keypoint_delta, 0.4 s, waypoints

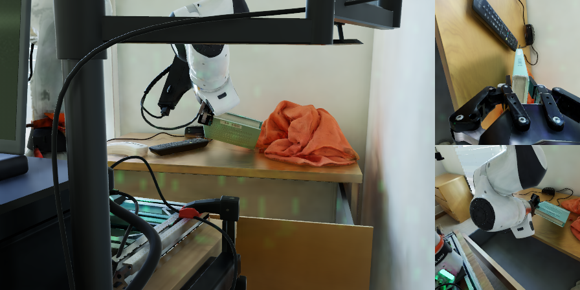R -17 147 1192, 0 55 84, 27 -81 53, 29. Camera 280, 0 19 98, 100 -1 0

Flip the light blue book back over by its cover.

R490391536505501492501555463
